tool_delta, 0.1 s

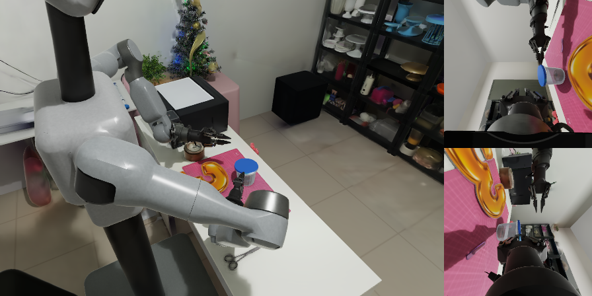R 86 827 827, 29 10 95, 3 -99 10, 7. L 25 738 939, 98 0 -21, 0 100 0, 23. Camera 926, 0 64 77, 100 0 0

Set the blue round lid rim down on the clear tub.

R500500500500500500515 L500500500500500500501
